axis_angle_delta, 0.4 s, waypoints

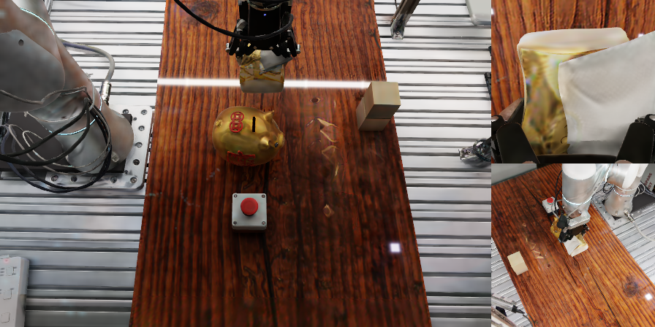R 380 136 150, 2 1 -100, 100 -1 2, 83. Camera 354 -372 803, -1 38 -92, 100 2 0

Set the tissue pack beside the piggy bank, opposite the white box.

position: -3.3 3.7 -10.7; rotation: -0.33 0.75 0.57 1.9; gripper: 4.3
